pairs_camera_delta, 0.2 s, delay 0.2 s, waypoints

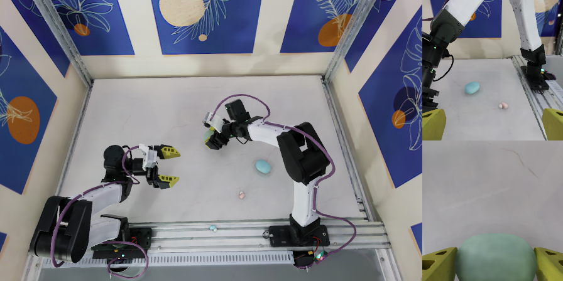R -6 -18 1056, -69 17 70, 31 -80 51, 60. L -109 84 835, 100 -1 0, 1 86 -51, 76. Camera 961, -1 -52 -86

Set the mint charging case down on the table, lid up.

R: position x=-1 y=-9 z=+30 rotation rx=+1.5 ry=-0.6 rz=+0.9 grip=-6 | L: position x=+0 y=+0 z=+1 rotation rx=-0.2 ry=-0.2 rz=+0.4 grip=+1
